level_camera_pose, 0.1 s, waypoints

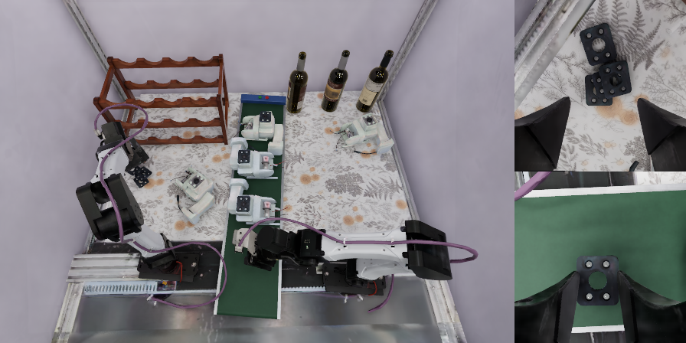R -14 893 193, -71 70 8, 11 0 99, 43. L -464 895 517, -37 83 41, 75 0 66, 74. Camera 987, 0 88 48, 100 0 0
R496723298429570508511500599043 L384724379463583541575500566074

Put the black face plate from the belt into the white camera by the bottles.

R501703311428568512516501599036 L384724379463583542575500566075
